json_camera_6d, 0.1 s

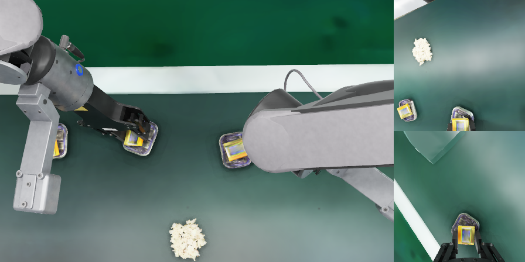R 193 17 848, 38 4 93, -61 77 21, 25. L -89 3 844, 40 36 84, -90 -3 44, 25. Camera 857, 1 -23 -97
{"right": {"position": [0.193, 0.017, 0.848], "rotation": [0.702, 0.639, -0.314, -0.605, 0.768, 0.210], "gripper": 0.025}, "left": {"position": [-0.089, 0.003, 0.844], "rotation": [-0.178, 0.934, -0.311, -0.899, -0.026, 0.437], "gripper": 0.025}}

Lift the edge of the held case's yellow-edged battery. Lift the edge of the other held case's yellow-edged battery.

{"right": {"position": [0.190, 0.019, 0.847], "rotation": [0.695, 0.626, -0.355, -0.549, 0.780, 0.301], "gripper": 0.023}, "left": {"position": [-0.096, 0.000, 0.845], "rotation": [-0.169, 0.928, -0.333, -0.859, 0.027, 0.512], "gripper": 0.024}}
